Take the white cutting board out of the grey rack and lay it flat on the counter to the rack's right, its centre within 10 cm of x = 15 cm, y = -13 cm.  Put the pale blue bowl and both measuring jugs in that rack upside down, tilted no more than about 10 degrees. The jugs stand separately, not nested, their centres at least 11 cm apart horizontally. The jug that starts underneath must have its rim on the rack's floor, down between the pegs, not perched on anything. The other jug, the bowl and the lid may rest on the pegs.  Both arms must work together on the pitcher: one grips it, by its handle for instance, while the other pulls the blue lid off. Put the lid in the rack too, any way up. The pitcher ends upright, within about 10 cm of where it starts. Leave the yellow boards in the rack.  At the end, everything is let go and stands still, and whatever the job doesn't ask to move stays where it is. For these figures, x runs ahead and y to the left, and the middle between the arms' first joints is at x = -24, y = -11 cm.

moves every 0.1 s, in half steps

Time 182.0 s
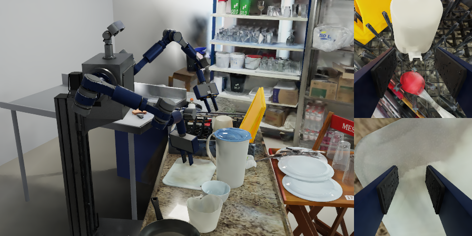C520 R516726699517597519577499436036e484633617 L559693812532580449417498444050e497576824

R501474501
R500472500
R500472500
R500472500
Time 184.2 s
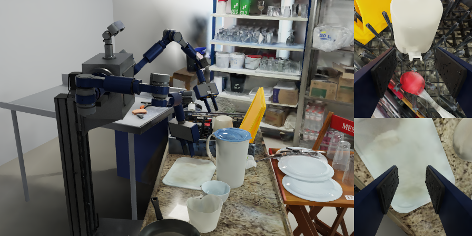C520 R517700669521597513573494432036e485603593 L559693812532580449417498444050e497576824

R584528314481526490500e472472426
R605532215474538486500e450458391
R572516261480532489500e453464413
R525504391491514495500e477484461
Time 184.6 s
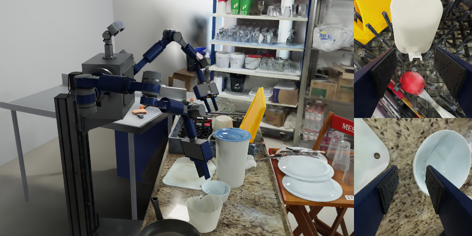C520 R533706622529596492555477420036e477596575 L559693812532580449417498444050e497576824

R504500484
hold
hold
hold
R503512500
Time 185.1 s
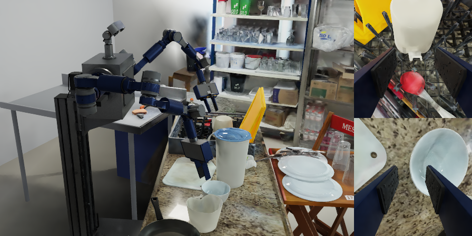C520 R533706621529595493555477419036e477596575 L559693812532580449417498444050e497576824

R508522500
R508526500
R508526500
R506516500
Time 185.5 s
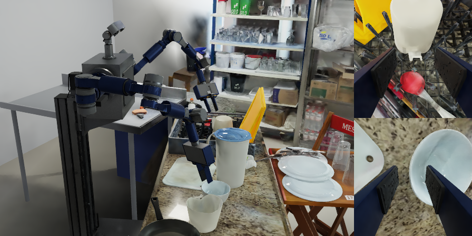C520 R536710622530595493555477419036e478599576 L559693812532580449417498444050e497576824

R506518500500500500494
R507524501500500500494
R507526501
R508526500
